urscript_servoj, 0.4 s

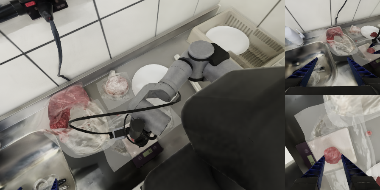R joints -89 -24 72 -115 -74 85 -50, 234 72 38, 7 19 -98, 94 -34 0, 52. L joints 64 50 69 -129 126 53 136, 247 419 208, 77 -31 -56, -37 -93 1, 103. Camera 111 129 750, 35 -24 -91, -56 -83 0
servoj([-1.5555, -0.4233, 1.2573, -2.0039, -1.2939, 1.4862, -0.8703]) # right
rq_move(127) # right
servoj([1.1225, 0.8661, 1.2113, -2.2473, 2.2065, 0.9243, 2.3807]) # left
rq_move(0) # left

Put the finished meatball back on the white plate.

servoj([-1.5547, -0.4180, 1.2597, -1.9975, -1.2904, 1.4844, -0.8712]) # right
rq_move(82) # right
